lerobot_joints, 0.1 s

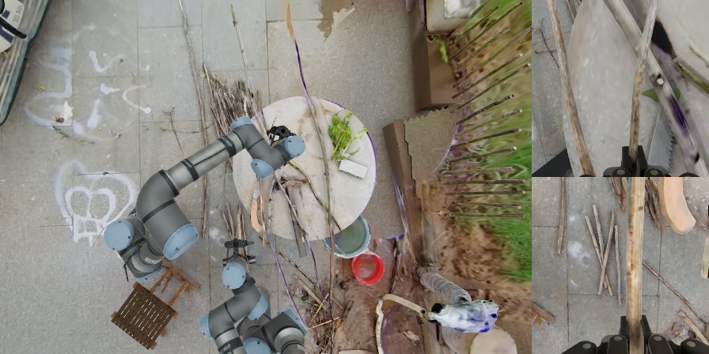R joints -17 -73 -134 -63 90 28, 225 -76 136, 0 0 -100, 70 -72 0, 12. L joints -103 -128 -72 -86 103 -45, 619 130 94, -21 29 -93, 45 -82 -35, 8. Camera 487 10 1507, 4 4 -100, 64 -77 0
{"right_j1.pos": -17.4, "right_j2.pos": -73.5, "right_j3.pos": -133.7, "right_j4.pos": -62.8, "right_j5.pos": 90.0, "right_j6.pos": 28.2, "right_grip.pos": 14, "left_j1.pos": -103.5, "left_j2.pos": -128.2, "left_j3.pos": -72.2, "left_j4.pos": -85.9, "left_j5.pos": 103.3, "left_j6.pos": -44.8, "left_grip.pos": 9}

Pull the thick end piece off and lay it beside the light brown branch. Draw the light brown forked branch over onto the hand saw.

{"right_j1.pos": -17.4, "right_j2.pos": -73.5, "right_j3.pos": -133.7, "right_j4.pos": -62.8, "right_j5.pos": 90.0, "right_j6.pos": 28.2, "right_grip.pos": 0, "left_j1.pos": -105.4, "left_j2.pos": -128.9, "left_j3.pos": -73.2, "left_j4.pos": -84.7, "left_j5.pos": 102.8, "left_j6.pos": -46.6, "left_grip.pos": 0}
